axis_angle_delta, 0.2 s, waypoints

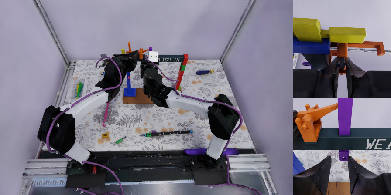R 418 -1 297, 100 -1 2, -1 -100 -3, 31. L 438 64 352, 97 -26 0, 2 8 100, 12. Camera -199 42 899, 57 -4 -82, -3 -100 2

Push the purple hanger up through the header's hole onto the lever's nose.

right position: -1.5 -0.5 -0.9; rotation: -0.48 0.38 -0.79 1.6; gripper: 3.1
left position: 0.0 0.0 0.0; gripper: 0.0
